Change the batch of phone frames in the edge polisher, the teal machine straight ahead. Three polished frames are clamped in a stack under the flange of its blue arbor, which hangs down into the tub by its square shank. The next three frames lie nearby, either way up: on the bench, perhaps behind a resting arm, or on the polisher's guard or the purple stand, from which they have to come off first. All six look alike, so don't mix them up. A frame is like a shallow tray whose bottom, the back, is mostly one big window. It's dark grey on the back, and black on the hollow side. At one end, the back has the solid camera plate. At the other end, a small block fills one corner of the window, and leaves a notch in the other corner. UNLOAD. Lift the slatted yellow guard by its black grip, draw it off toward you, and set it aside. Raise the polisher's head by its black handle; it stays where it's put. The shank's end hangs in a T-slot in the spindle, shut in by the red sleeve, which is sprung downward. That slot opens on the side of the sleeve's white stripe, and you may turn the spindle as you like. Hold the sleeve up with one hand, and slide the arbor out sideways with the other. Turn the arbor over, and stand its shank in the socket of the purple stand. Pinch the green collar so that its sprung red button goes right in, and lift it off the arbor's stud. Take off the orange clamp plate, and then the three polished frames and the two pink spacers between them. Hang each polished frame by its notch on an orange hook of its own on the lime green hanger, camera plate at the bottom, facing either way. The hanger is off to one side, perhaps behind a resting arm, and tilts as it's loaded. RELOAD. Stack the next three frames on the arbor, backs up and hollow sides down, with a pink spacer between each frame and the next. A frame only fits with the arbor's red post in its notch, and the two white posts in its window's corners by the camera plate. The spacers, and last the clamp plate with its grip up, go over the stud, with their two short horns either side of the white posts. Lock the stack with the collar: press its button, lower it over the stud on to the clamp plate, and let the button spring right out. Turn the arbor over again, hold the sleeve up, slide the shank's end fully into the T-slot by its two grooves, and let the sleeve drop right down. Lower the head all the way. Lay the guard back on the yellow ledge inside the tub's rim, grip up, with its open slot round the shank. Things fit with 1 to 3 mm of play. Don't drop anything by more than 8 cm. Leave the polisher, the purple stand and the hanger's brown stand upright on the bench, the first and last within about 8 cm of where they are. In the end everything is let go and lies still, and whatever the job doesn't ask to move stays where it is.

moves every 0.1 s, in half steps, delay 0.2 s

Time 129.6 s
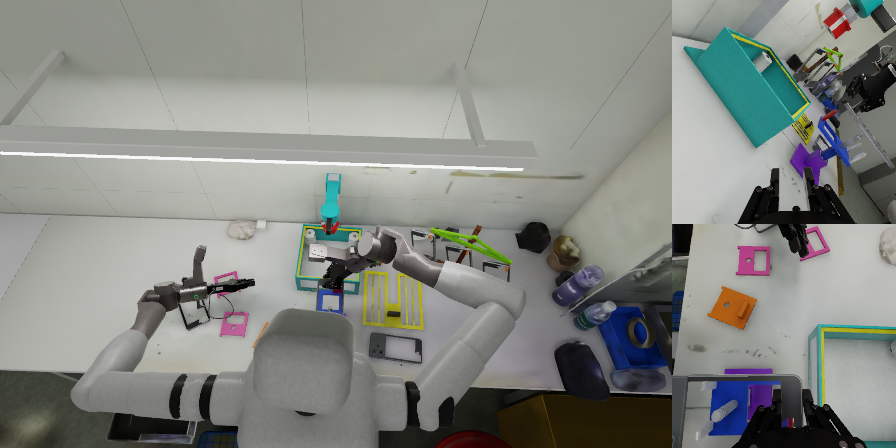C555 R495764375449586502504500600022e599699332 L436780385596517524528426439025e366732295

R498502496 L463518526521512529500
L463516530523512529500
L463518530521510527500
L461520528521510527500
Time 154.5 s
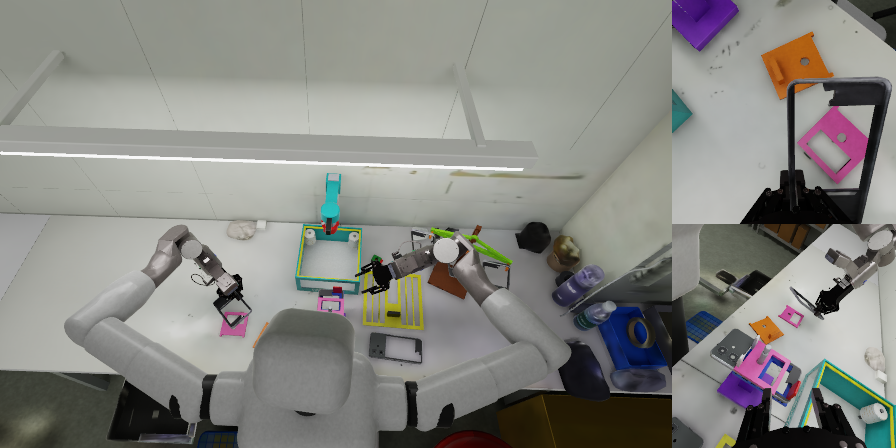C555 R520744367414548484463463585043e615704307 L427788373542586472430511429006e370702321

R474468491508490508500 L536484490492496492495
R474466491508490510500 L538482490492496490495
R465456488511488514500 L553472486485492485495
R459448486511484516500 L561468481483492483495
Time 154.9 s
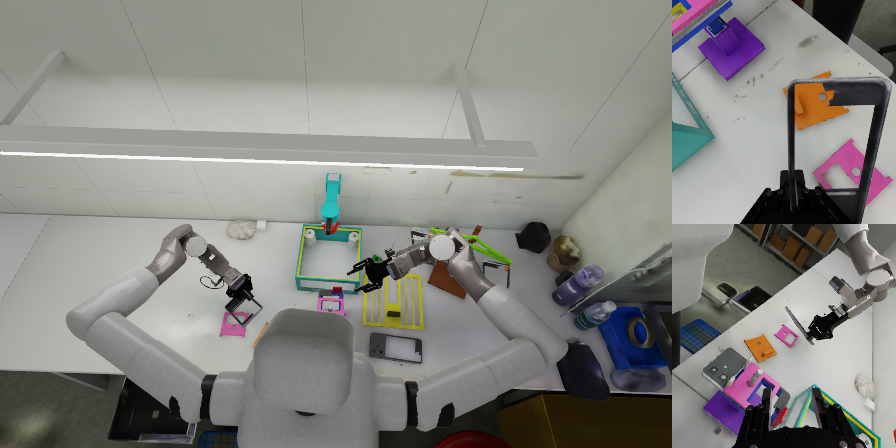C555 R514737364412543480460455580043e615703310 L436783370551580468434512425006e371700323

R451436482513480519500e485484531 L571462479481492479495e511488516
R443426481517478521500e482482537 L581456474477490475495e513488517
R441424479519478521500 L579454476475490475495
R441422479519478523500 L577452476475490475495
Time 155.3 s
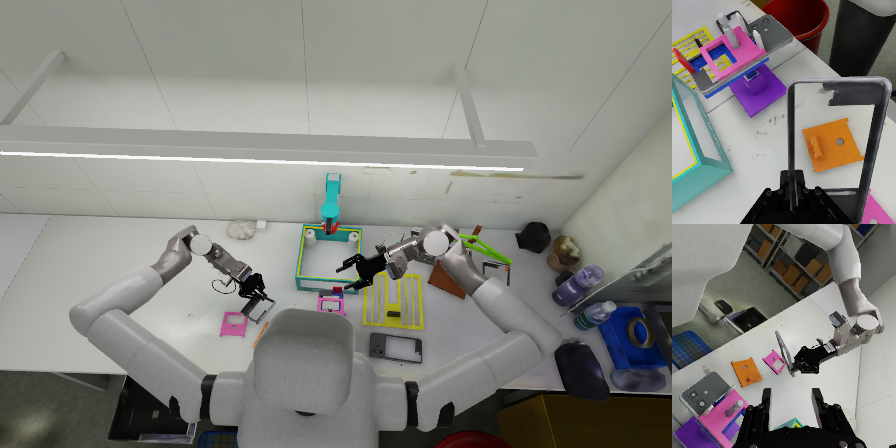C555 R504723360410532471457441569043e612702316 L453773366567563461443511419006e373699325

R447430482515480519500 L563462479477492477495
R451438484513482517500 L553466482479492479495
R459448486513486515500 L543474486483492485495
R478472493506492508500 L549470486481492481495
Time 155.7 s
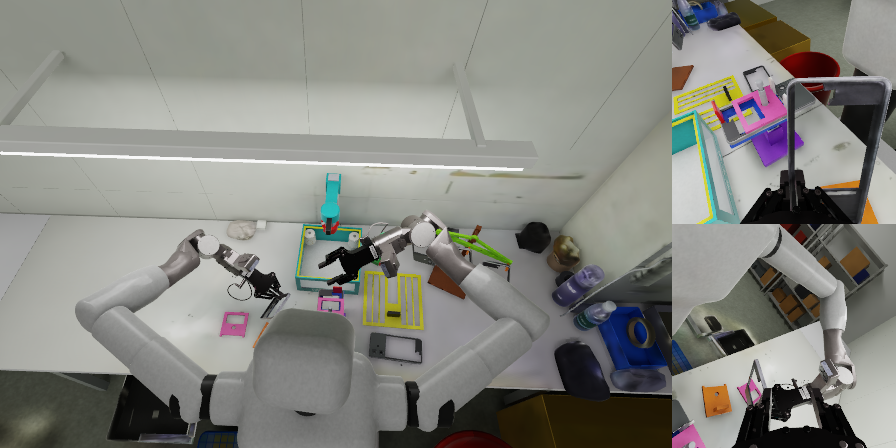C555 R493709356411523461458428555043e607700323 L466763363580543458451506413006e374700327

R494492498 L555462483475490477495
L535480486483494487495
L533480486483496485495
L545466488477492477495
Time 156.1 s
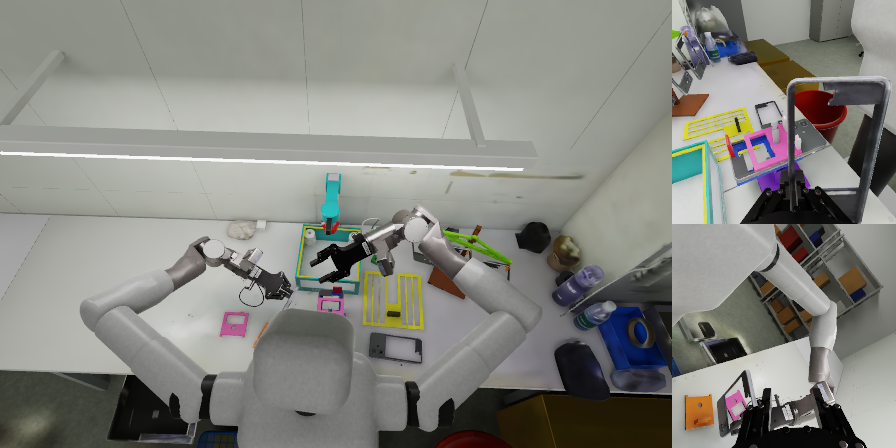C555 R490705355411521459458425552043e605699326 L474757361586528458456501410006e374702328

Re500486498 L549464484473490475495
Re500484498 L545464484471490475495
L541468486471490475495
L541470488471490477495
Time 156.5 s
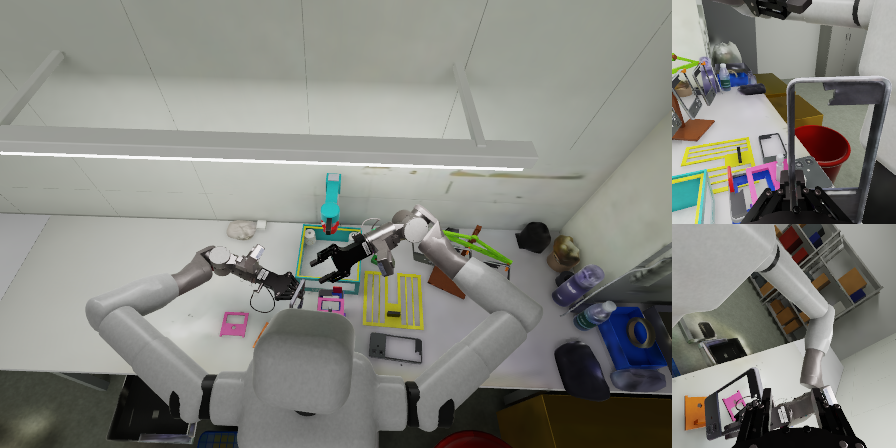C555 R490706355411521459458425551043e605698326 L484748359593504462463491408006e375706329

L538470488471490477495
L536470488471490475495
L534474488471488475495
L530476489473490477495
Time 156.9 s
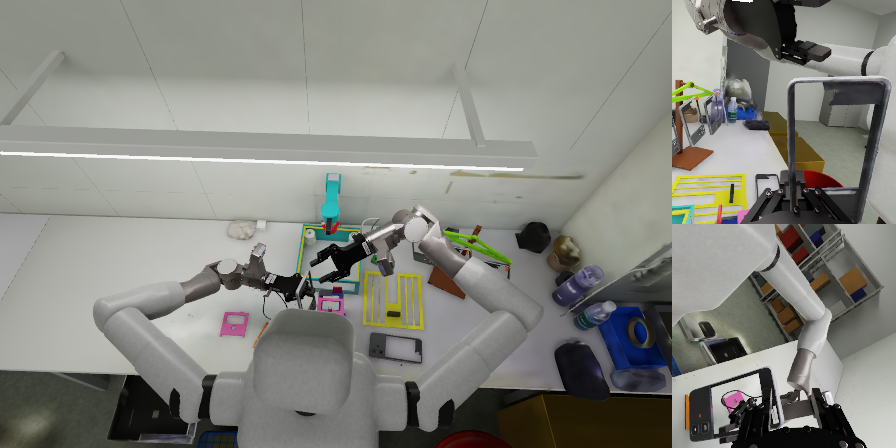C555 R490706355411521459458425551043e605697326 L490741358594484470467480408006e376710330

Re500484498 L518486491481496487495
Re500484498 L516490493483496489495
L518486497481492487495
L518488491481494487495
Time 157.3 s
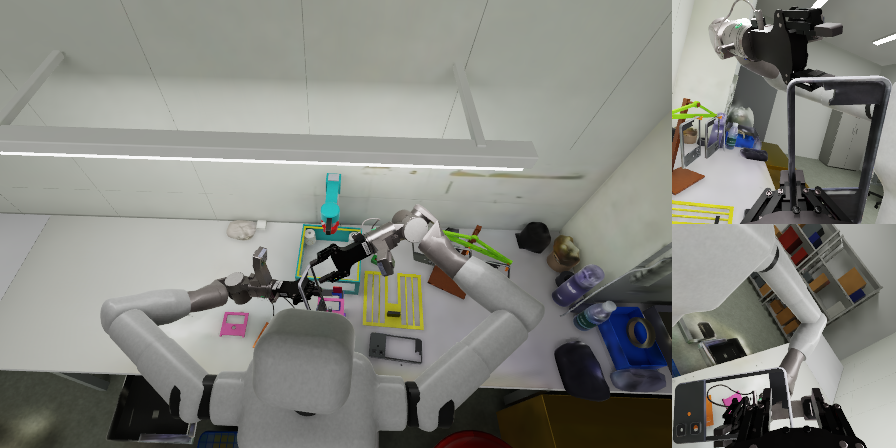C555 R490706355411521459458425551043e605696326 L495736357592466482470469410006e377715330

L512492493490498490495
L510494496490498492495
L512492497488496491495e502524494
L512492495486494491495e502526494
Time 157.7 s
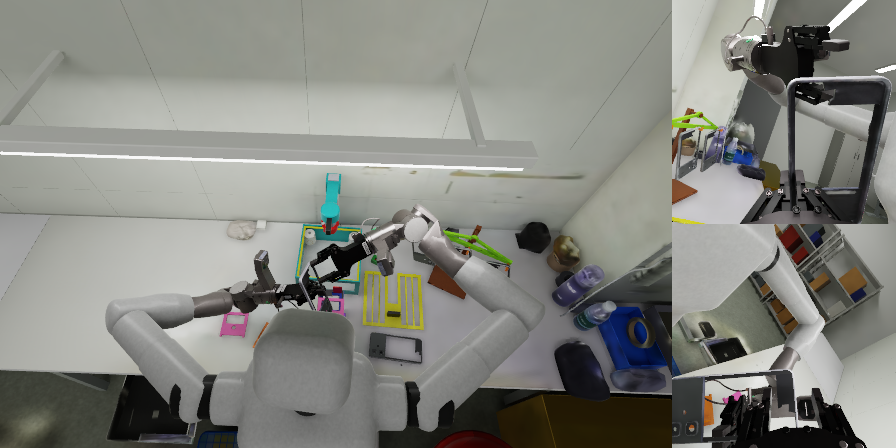C555 R490706355411521459458425551043e604696326 L497734356590458488471463412006e378718330

L512492497485494489495
Re500486498 L510492498490496490495
Re500488498 L508498496494500496495
L504500498
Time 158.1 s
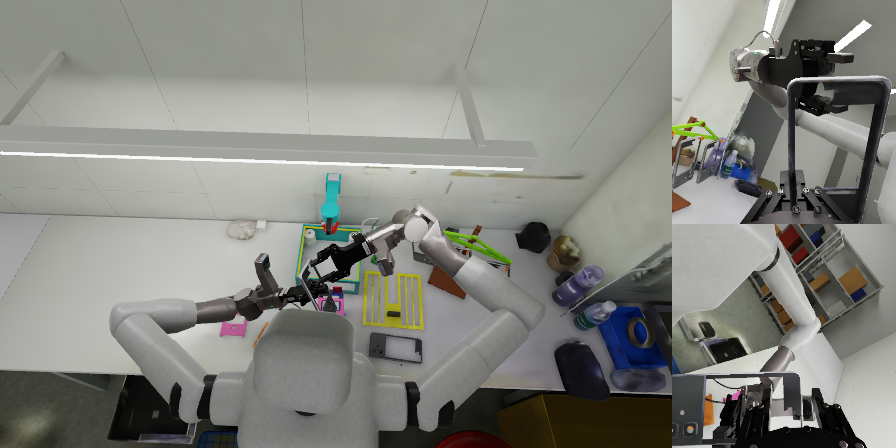C555 R490705355411521459458425552043e604695325 L499731357587451496472458414006e378721330

hold
hold
hold
hold
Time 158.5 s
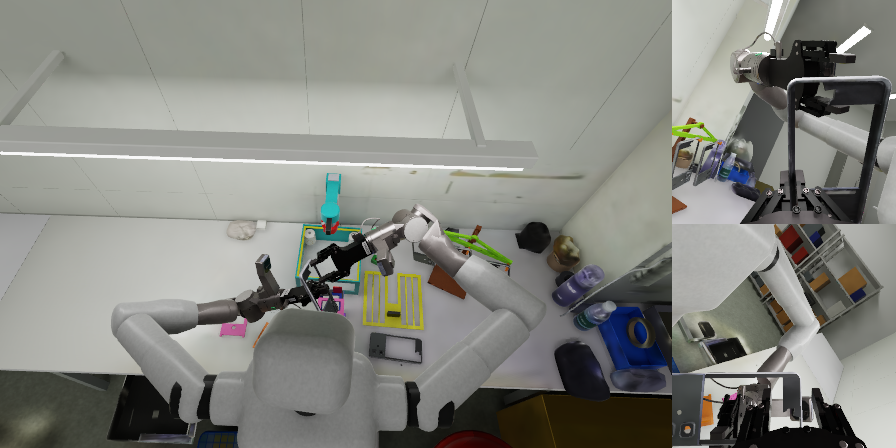C555 R490705355411521459458425551043e604694325 L499731356586450496471457414006e378722330

hold
hold
hold
R488504501
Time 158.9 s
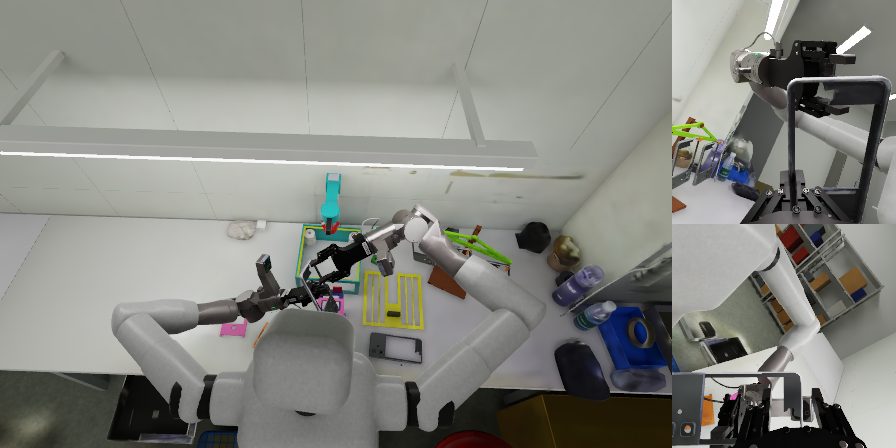C555 R490706355411521459458425551043e604694326 L500731356586450496471456415006e379722330

R478510503
R478514501
R482512501
R490508500
R492508500
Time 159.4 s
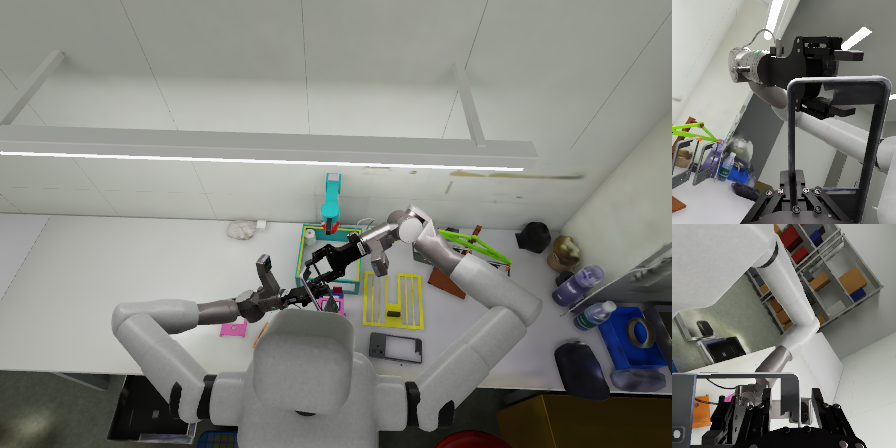C555 R486707356411521459459425551043e603694328 L500731356586450496471456415006e379722330

R490510500
R486510499
R486510499
R492510498
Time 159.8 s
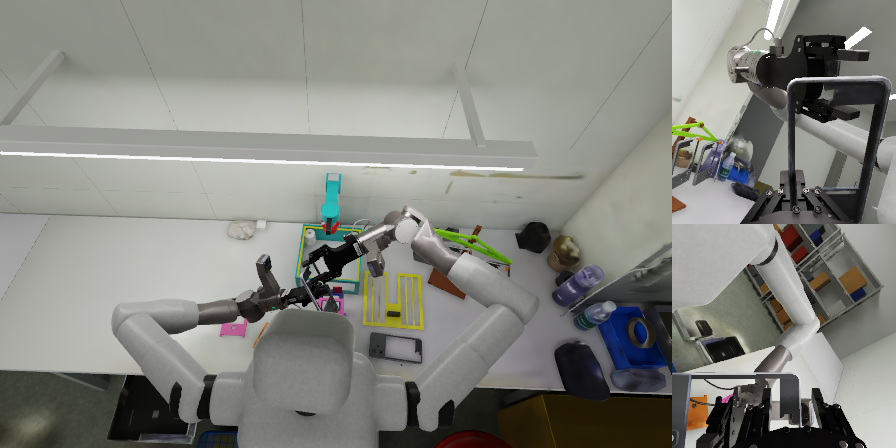C555 R485708356411521459459425551043e602694329 L500731356586450496471456415006e379722330

R496506500
R498504500
R500502500500502500460
R500502500500502500460
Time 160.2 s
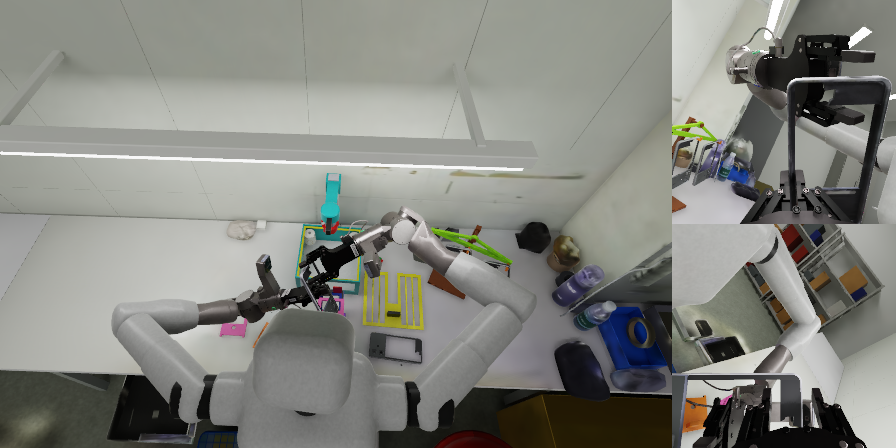C555 R483709356411521459458425551043e601694330 L500731356586450496471456415006e379722330

R502502498500500498470
R500502500500500500479
R500502500500500500479
R500502500500500500479
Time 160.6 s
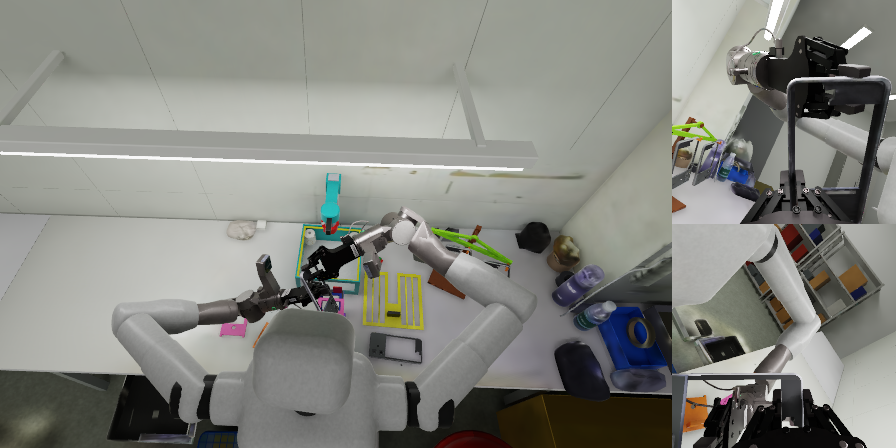C555 R483709356411521459459425551022e601694329 L500731356586450496471456415006e379722330

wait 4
L498502500500500500514
L498502500500500500506
L496502500500500500517
L494504500500500500512
L468520501502500502508
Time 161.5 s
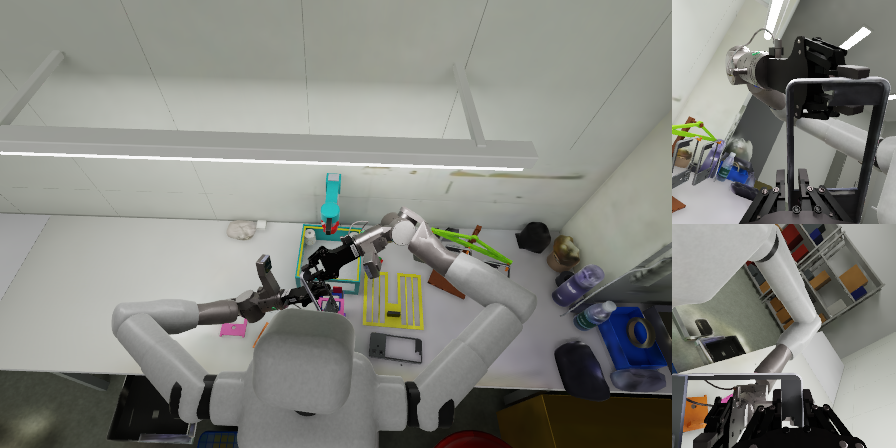C555 R483709356411521459459425551022e601694329 L500731356586450496471456415015e378722329

L446536504502498504500
L448538508500498506500
L454542506505498516500
L452550508511498526500e470486461
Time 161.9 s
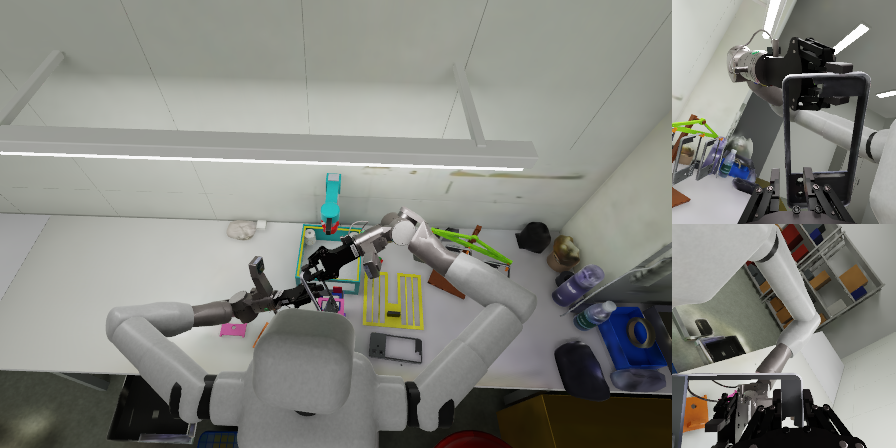C555 R483709356411521459459425551022e601694329 L492736356587451495471457414025e375722326

L459540512509498522500e474490465
R502514506496510490490 L457538514509498520500
R507530512489518482490 L452548508511500526500
R508524508491514486490 L459540514509498522500
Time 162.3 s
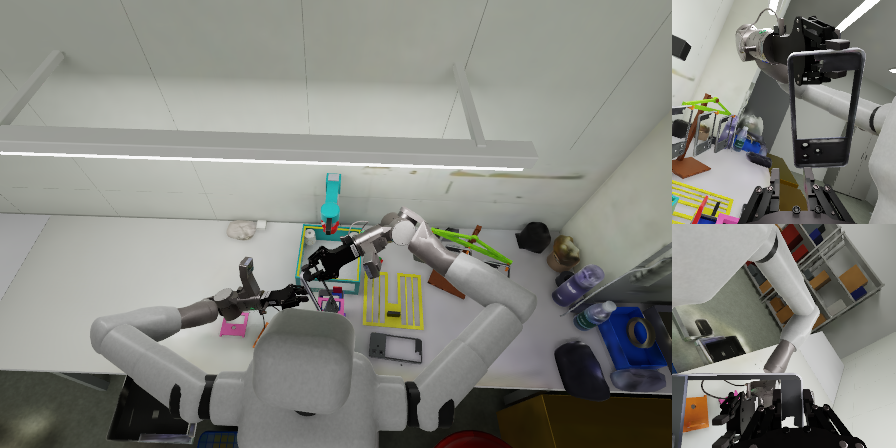C555 R483710356411522460458426553022e601694329 L485744357593464492477459412025e371719320

R508524508493514486490 L459538514511500522500
R509530512491518482490 L452546510513502525500
R508526510491516484490 L455540514511500522500
R508526508493514484490 L455540514509500520500
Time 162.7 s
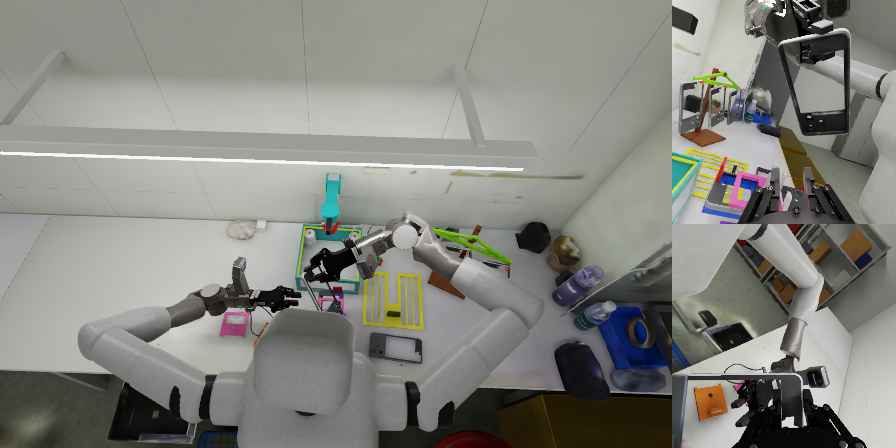C555 R484717359410531471457437564022e604693325 L475754358598484489483464408025e368716316

R508530510491516482490 L449546512511502524500
R506526510491516484490 L451544514511500522500
R506526510491516486490 L451542516511500522500
R508530510491516484490e508504490 L447546514511502524500
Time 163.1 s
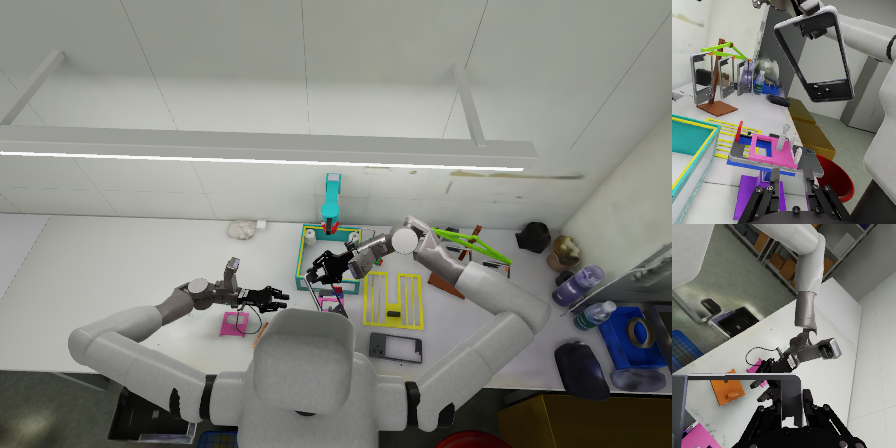C555 R486722361411539478458445572022e606692323 L467762359599498487487468406025e367713314

R508528510493516484490 L447540514511500522500e493498482
R506526508491516484490 L447542514511500522500e493498482
R508528510491516482490 L445544515513500523500
R506526510491514484490 L449542512511500522500
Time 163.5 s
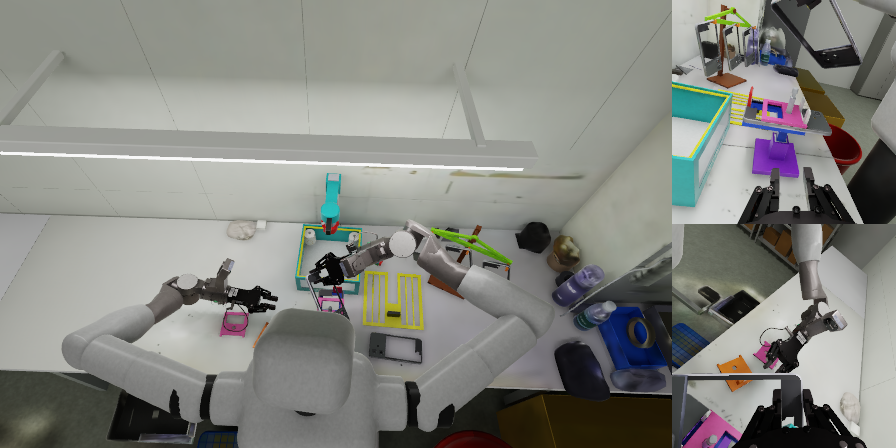C555 R487728363413548486462455581022e607692321 L457771362598515485490474404025e365712312

R506526510491516484490 L449538514511500522500
R506530510491518482490 L443544513513500525500
R506526508491514484490 L449536514511500522500
R506526508491514484490 L449534514511500522500
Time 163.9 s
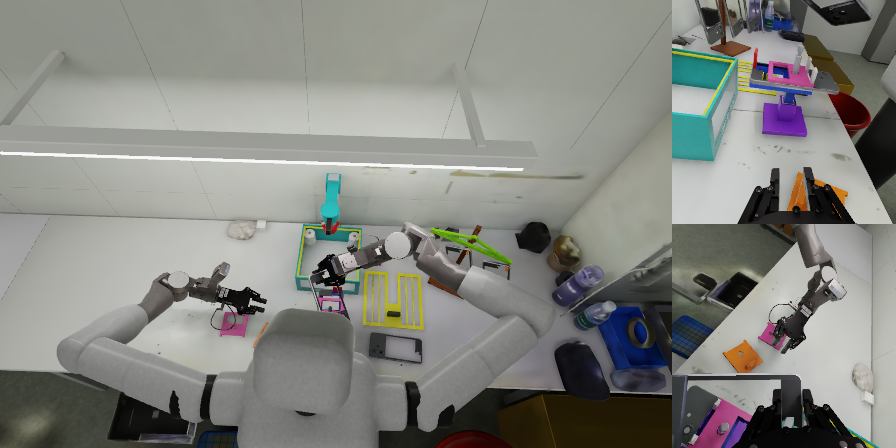C555 R489735366419559494469467589022e607690321 L445782363593535486492482402025e364711309

R506530510491518482490 L443540513513500525500
R504526508491514484490e494502508 L450534510511498522500
R506528508491514484490e493502512 L450534508511498522500
R507532512489518482490 L442538509513500525500
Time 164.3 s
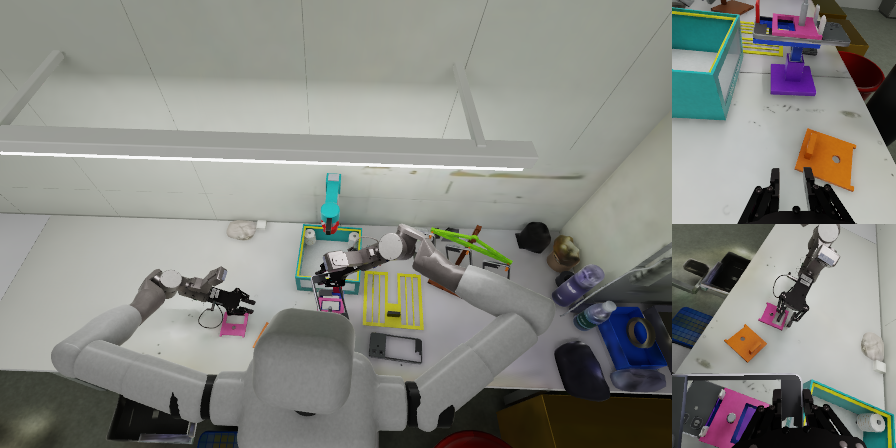C555 R491741368426567498476476594022e606688322 L435790365586550489494489401025e364710307

R504526506491514486490 L452528508509500520500
R504526508491514484490 L454528508509498520500
R509534512489520480490 L444536509513498527500
R506526510493514484490 L456524504511498520500
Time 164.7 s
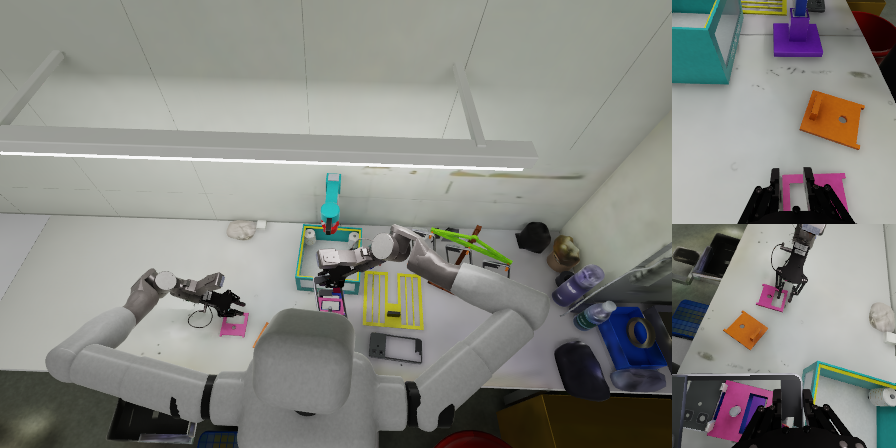C555 R492747370434575501486486598022e603688325 L425798367576564493494496400025e363709304

R506528510491514484490 L486506503504500506500
R509536516487522479490
R507542512491514484490
R500538504498504494490
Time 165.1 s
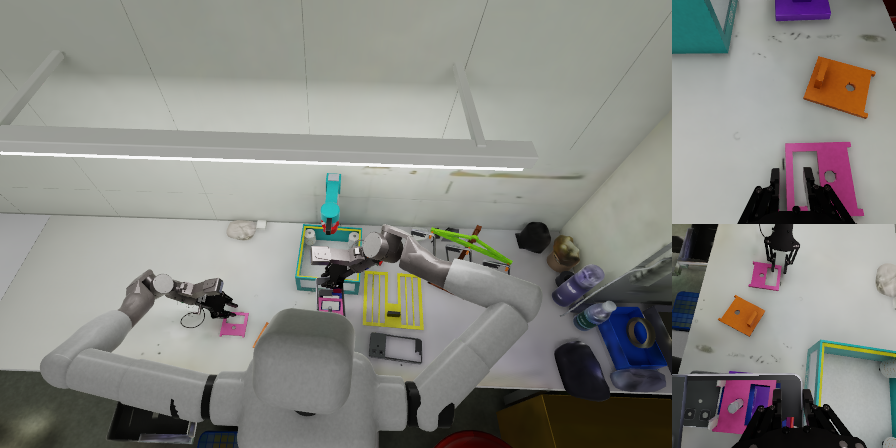C555 R494753373444583503496493600022e600687328 L419801367570571496495500400025e362708302

R502536500e498524508
R500528500498502498490e500522508
R500522498
R500516500
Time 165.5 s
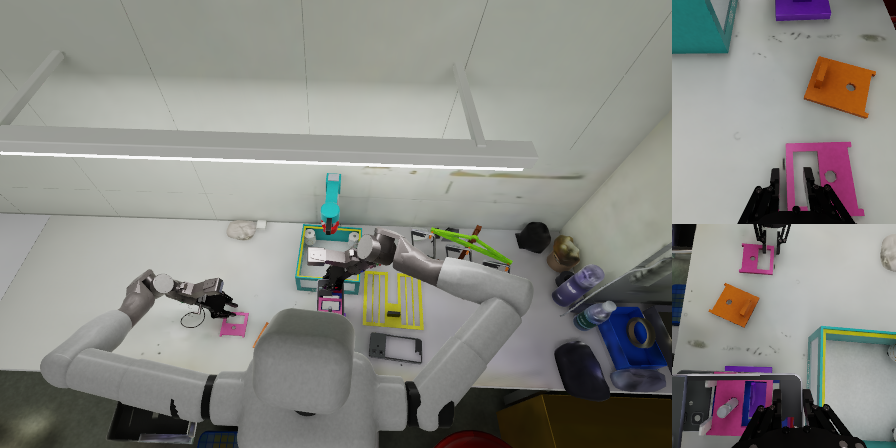C555 R495760374448586504500496600022e598688331 L419801367570571496495500400025e362708302

R500516502
R500516502500502498490
R500516502
R500514498
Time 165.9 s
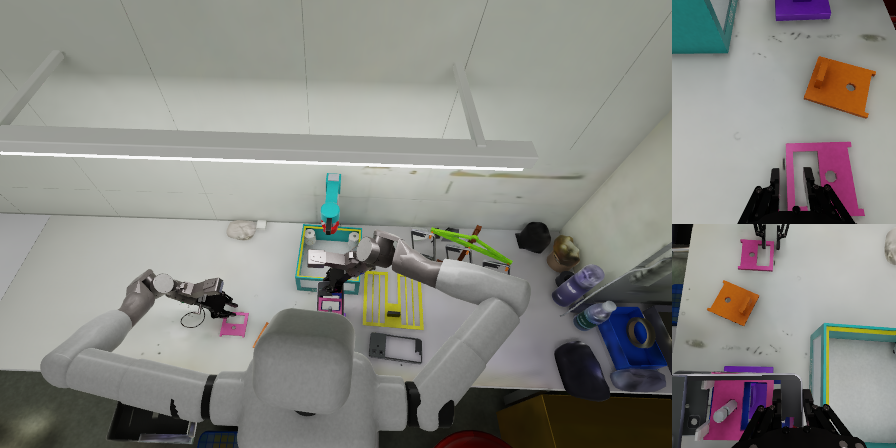C555 R495764374449586504501496600022e598690332 L419801367570571496495500400025e362708302

R500510498
R500504500
hold
hold
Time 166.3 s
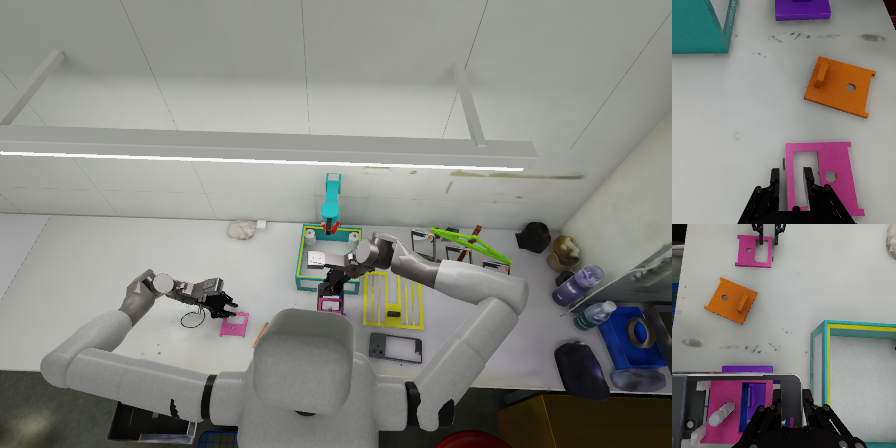C555 R495766374449586504502497600022e597691332 L419801367570571496495500400025e362708302

R502506502498502500490 L500516500
R502510506 L500532500
R502508504 L500536496
L500528496
R500508500 L500520498
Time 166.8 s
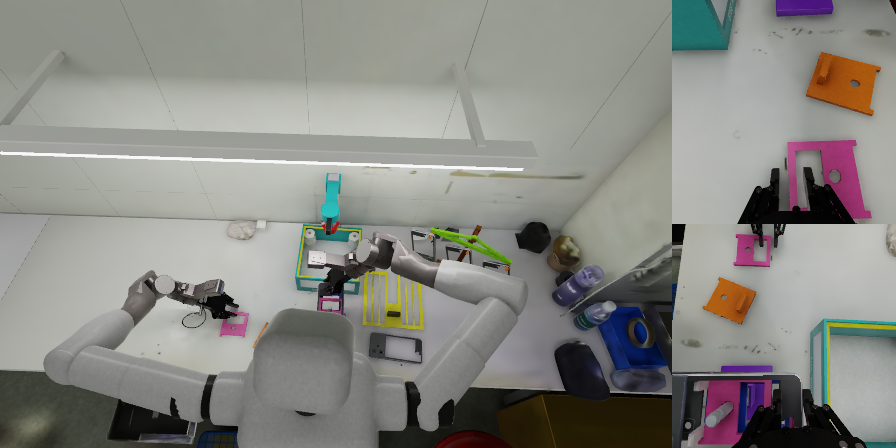C555 R495767375449586504503498600022e597691333 L420805367570571496495500400025e363709304

R500514500 L500514498
R500512498 L500508498500500500476
R500506496 L500504498500500500476
R500502496 L500504498500498500487
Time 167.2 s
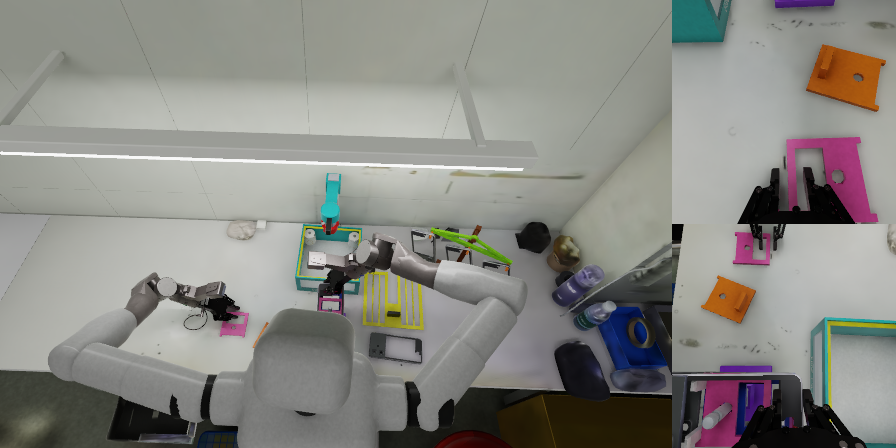C555 R495768375449586504503498600022e597692333 L420807367570571496495500400019e363710306

R500502494 L500502498500498500493
R500508496 L498502496498500500493
R500514498 L498502498498500500493
R502518498
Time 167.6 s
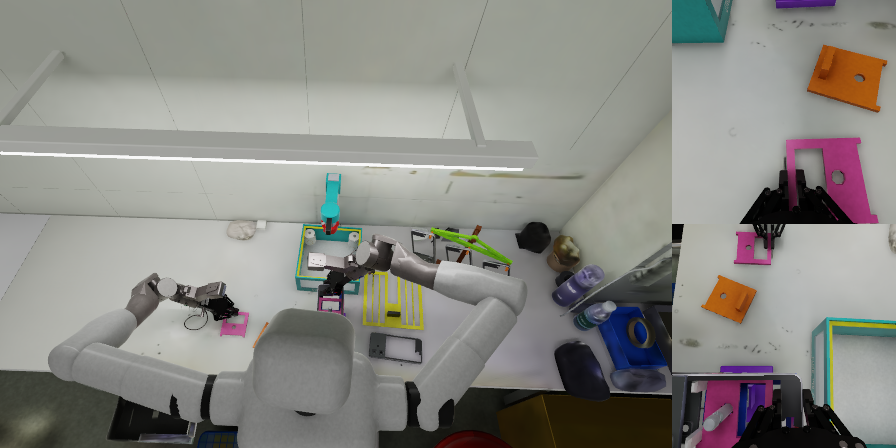C555 R495769374449586504503497600022e597692333 L420807367571571496495500400008e363710306

R502518500
R500516500
R500516500
R500516500
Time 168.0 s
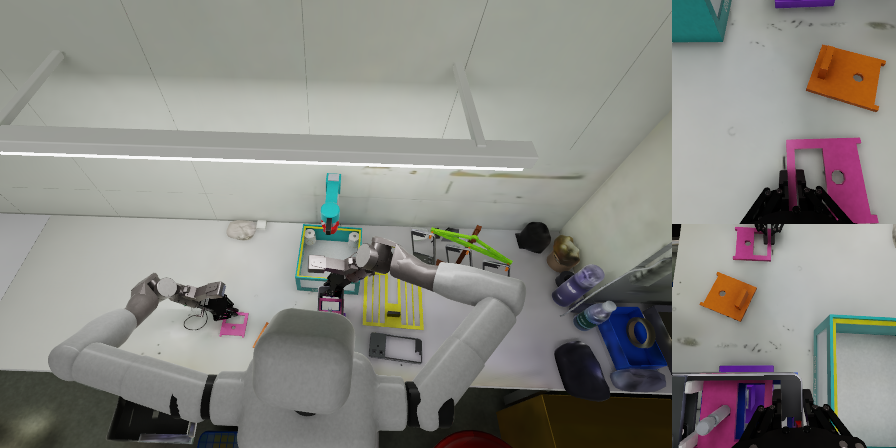C555 R495772374449586504503497600022e597694333 L420807367571571496495500400008e363710306

R500514500
R500508500
hold
hold
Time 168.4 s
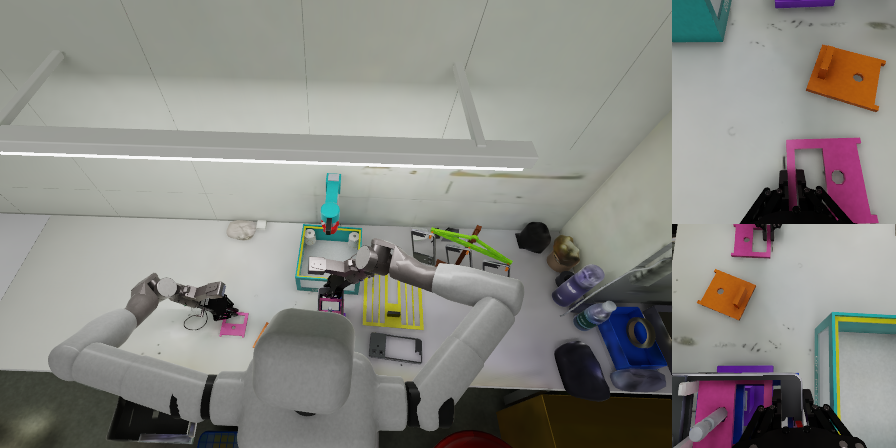C555 R495774374449586504503498600022e597694333 L420807367571571496495500400008e363710306

hold
L500472500
L500444500
L500450506
L502476508
L500494502
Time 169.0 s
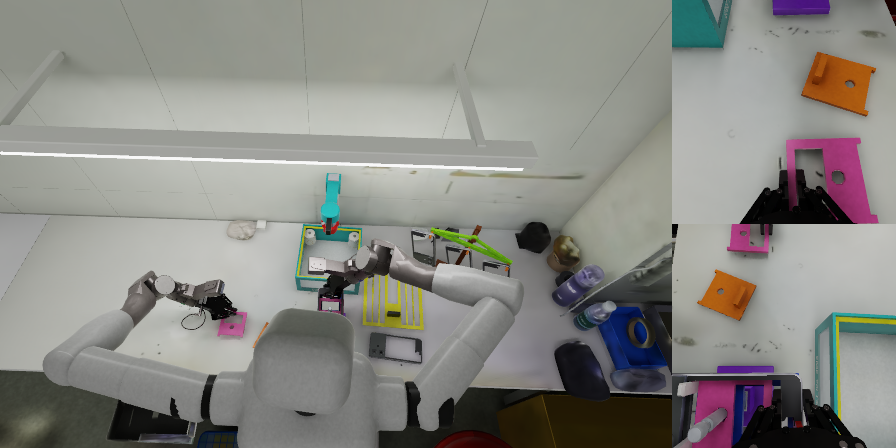C555 R495774374449586504503498600022e597695334 L419801367570571496495499400008e362708303

L500494502
L500494502
L500496502
L500496502
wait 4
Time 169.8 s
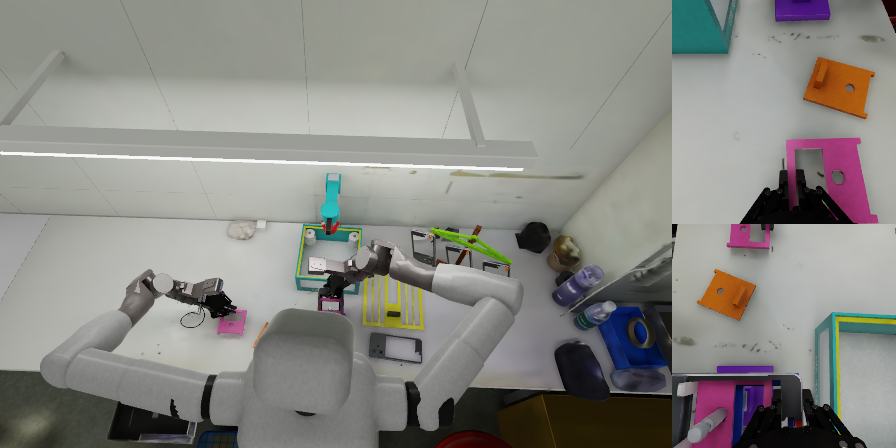C555 R495774374449586504503497600022e597695334 L419800367570571496495499400008e362708302

R500500500500502500514
R502500500500502500506
R500496498500500500513
R498492498500500502508
R498466500500500502506 L528488505
R498442498 L554476508
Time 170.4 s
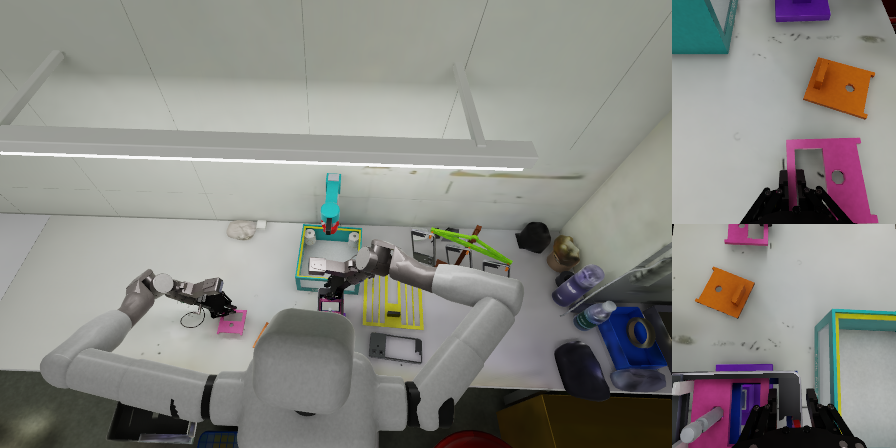C555 R496775374450586504504497600033e597694333 L419800367571571496495499400008e362708302

R494428498 L566468509500502498493
R518454489504500498500 L566468509
R541480478 L568466509500502496493
R553494472502502496500 L568466507
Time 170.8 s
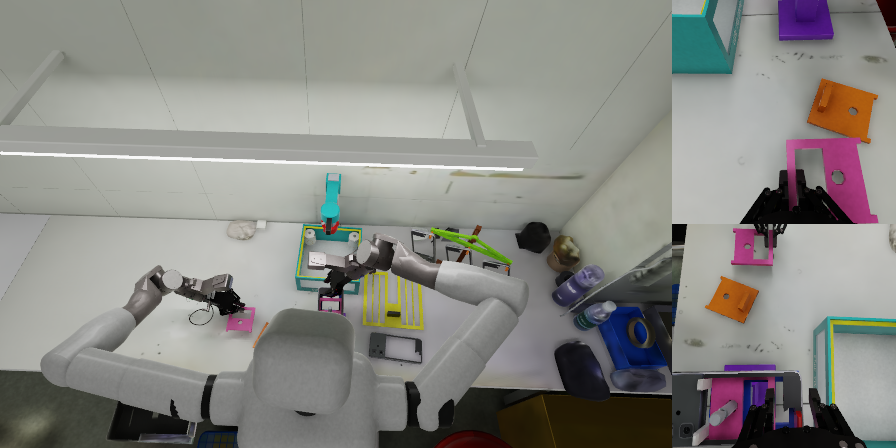C555 R496766373450586504504498600037e599691331 L429796368571571496496498400008e362707303

R555510473500502492500 L562466505498504498493
R557524475499502488500e529516467 L562464505
R559532475499504488500e529520467 L560464507
R535520480500504494500 L542476504
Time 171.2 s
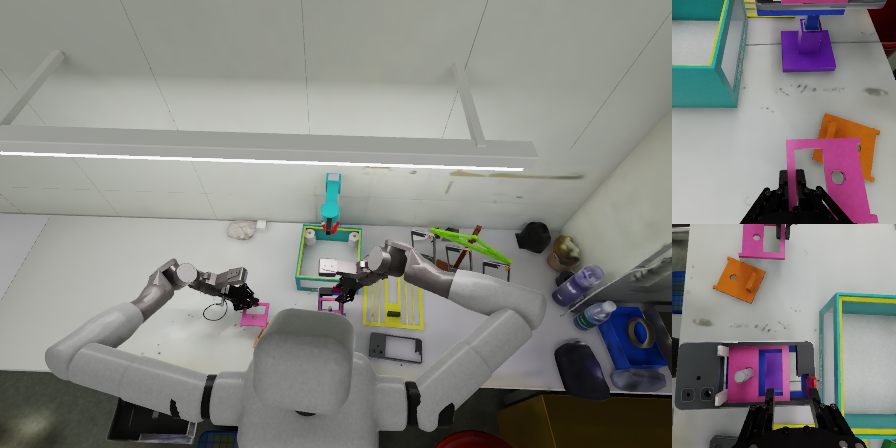C555 R508768367456590505504497600037e605691323 L443788370572569494494497400008e363707306

R537524482500504492482 L540474502500502498493
R551532484499504486482 L548468504
R559536479497504484489 L558460505
R537522486500502490500 L540472502
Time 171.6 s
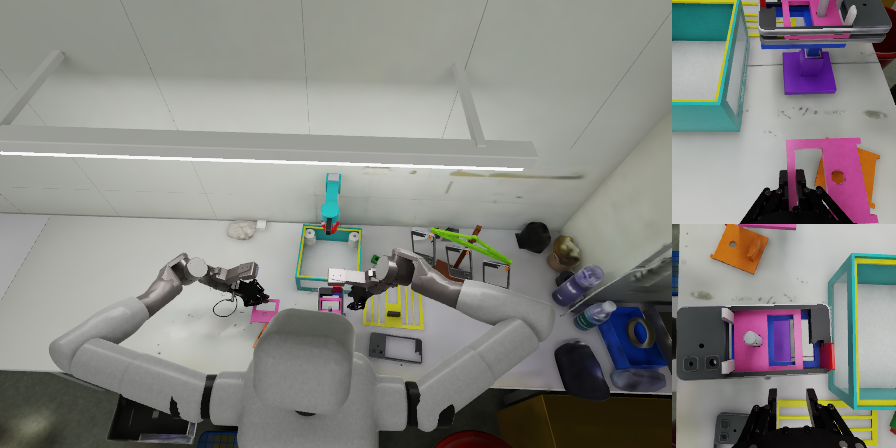C555 R518774363463593505506497600021e609693319 L452782370572569493494496400008e364706309

R538524488500502490500 L538472500500502498493e505508512
R549532486499504486500 L546466502e507508516
R557538481497506484500 L558460499
R537522486500504490500 L540474498
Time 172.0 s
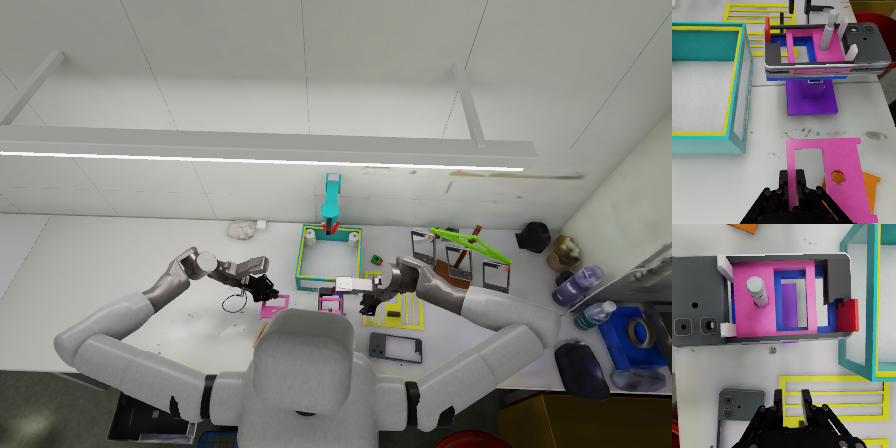C555 R526780361471595505507497600020e611694316 L459777371573568493494496400008e365706311

R537524486500502490500 L540472498
R549532484499502486500 L546466498500500500493
R557538479497504484500 L556456497
R537524486498504492500 L538470500
